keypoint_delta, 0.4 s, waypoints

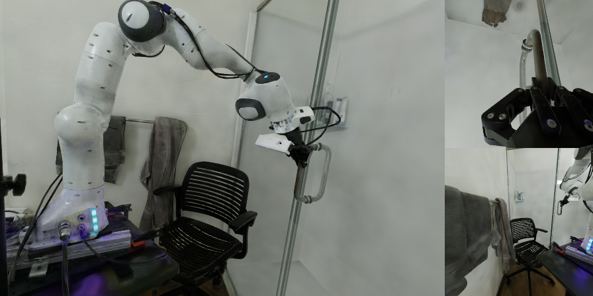R 301 141 769, 54 76 35, -53 -1 85, 20. Camera 545, 2 15 99, 99 -11 0

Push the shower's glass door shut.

R525499510488501517508503483
